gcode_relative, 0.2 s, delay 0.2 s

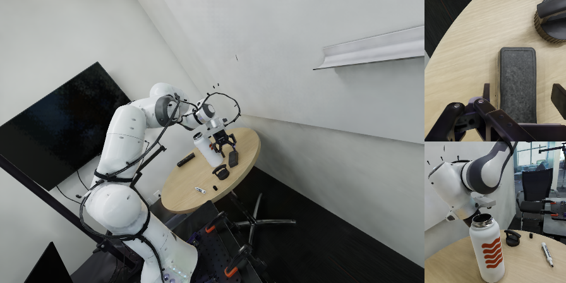R 447 440 52, -18 -31 -93, -86 50 0, 71. Camera 261 -606 593, 13 92 -36, 77 -32 -55

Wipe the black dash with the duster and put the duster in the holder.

G91 G1 X-0.1 Y0.2 Z-5.2 A0.0 B0.0 C0.0 S71.4
